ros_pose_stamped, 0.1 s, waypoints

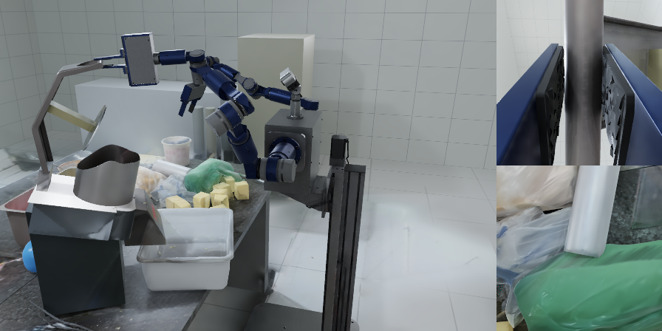R 743 -487 443, 42 -7 -90, -17 -99 0, 86. L 593 470 820, 96 27 -7, -6 -4 -100, 16. Base. Head 13 37. Camera -232 1670 985, 26 -90 -34, -96 -28 0
right_pose: {position: {x: 0.7432, y: -0.4870, z: 0.4427}, orientation: {x: 0.972, y: -0.084, z: 0.220, w: 0.017}}
right_gripper: {position: 0.0860}
left_pose: {position: {x: 0.5928, y: 0.4697, z: 0.8201}, orientation: {x: -0.589, y: 0.434, z: -0.419, w: 0.537}}
left_gripper: {position: 0.0163}
base: {forward: 0.0000, left: 0.0000, turn_left: 0.000}
head: {pan: 0.224, tilt: 0.645}

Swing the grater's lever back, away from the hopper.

right_pose: {position: {x: 0.7428, y: -0.4872, z: 0.4418}, orientation: {x: 0.973, y: -0.081, z: 0.218, w: 0.018}}
left_pose: {position: {x: 0.6107, y: 0.4801, z: 0.8301}, orientation: {x: -0.583, y: 0.432, z: -0.421, w: 0.543}}
left_gripper: {position: 0.0000}
base: {forward: 0.0000, left: 0.0000, turn_left: -0.001}
head: {pan: 0.220, tilt: 0.628}
